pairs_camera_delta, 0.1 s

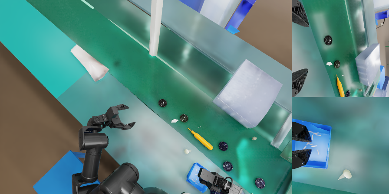R 328 470 1007, -21 23 95, 46 -83 31, 16. L -77 107 1024, 74 -11 66, 42 85 -32, 92. Camera 1206, 0 -35 -94

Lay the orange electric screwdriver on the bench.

R: position x=+61 y=+7 z=+1 rotation rx=-3.5 ry=+4.8 rz=+3.4 grip=+1
